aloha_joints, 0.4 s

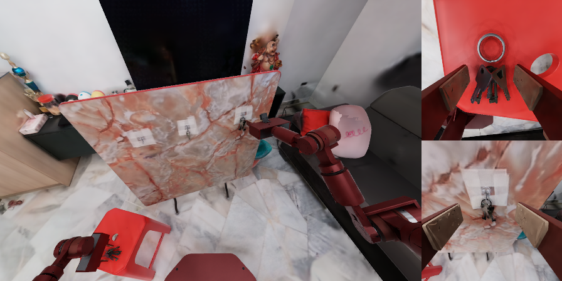R joints -41 71 67 -100 20 57 11, 740 -217 519, 86 27 -42, 30 -95 1, 64. L joints 71 80 -87 -59 -14 61 -85, 276 539 20, 0 -4 -100, 100 0 0, 54. Base. Camera 226 0 975, 65 -1 -76, -1 -100 0
[1.237, 1.390, -1.522, -1.028, -0.252, 1.070, -1.486, 0.73, -0.715, 1.238, 1.174, -1.744, 0.347, 0.993, 0.197, 0.87, 0.000, 0.000, 0.000]

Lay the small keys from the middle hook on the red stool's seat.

[1.288, 1.384, -1.515, -1.223, -0.215, 1.201, -1.552, 0.74, -0.715, 1.238, 1.174, -1.744, 0.347, 0.993, 0.197, 0.87, 0.000, 0.000, 0.000]
